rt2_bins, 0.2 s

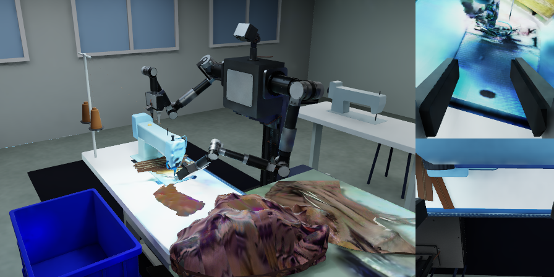R 399 -423 207, 1 2 -100, 0 -100 -2, 82. L 488 21 18, 21 -74 -64, -97 -26 -1, 33. Camera 1343 1538 869, -53 -78 -34, -83 56 0

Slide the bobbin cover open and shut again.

0 128 128 128 128 128 128 1 123 145 153 127 130 128 102
